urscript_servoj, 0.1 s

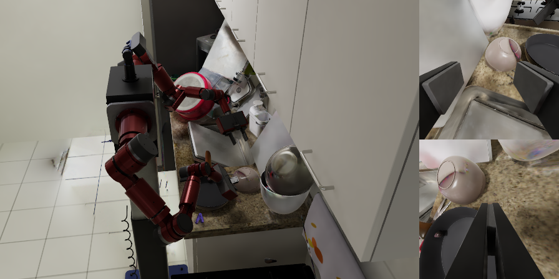R joints 131 -65 19 109 23 -67 -112, 412 -213 247, 51 37 -78, 23 -93 -29, 0. L joints -117 -82 138 -92 -46 53 26, 507 100 297, 28 -76 -58, -94 -33 -2, 60. Camera 109 -1553 1459, 12 82 -56, 99 -14 0
servoj([2.2908, -1.1295, 0.3312, 1.9002, 0.3987, -1.1682, -1.9547]) # right
rq_move(255) # right
servoj([-2.0423, -1.4366, 2.4054, -1.5981, -0.8007, 0.9272, 0.4506]) # left
rq_move(58) # left

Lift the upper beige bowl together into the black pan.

servoj([2.2796, -1.1531, 0.3166, 1.8751, 0.3342, -1.1508, -1.9347]) # right
servoj([-2.0113, -1.4489, 2.4227, -1.5952, -0.7625, 0.8920, 0.4677]) # left
rq_move(60) # left
